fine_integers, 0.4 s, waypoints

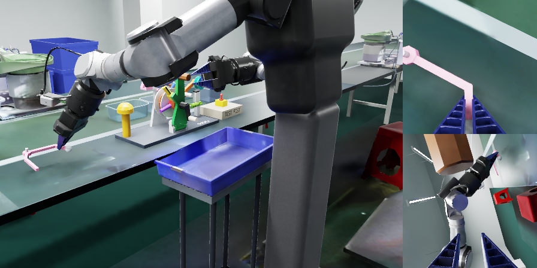R 290 112 235, 28 96 -7, -26 1 -97, 28. L 465 513 61, 54 25 -80, 48 -88 5, 10. Camera -569 1004 473, 64 -69 -33, -73 -68 1
28998,11151,23503,-15815,4384,-255,2771,46475,51347,6134,-27863,-7363,-9383,977

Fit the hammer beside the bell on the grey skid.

30041,9031,20819,-19415,1610,-2734,2782,46475,51326,6127,-27861,-7363,-9373,0
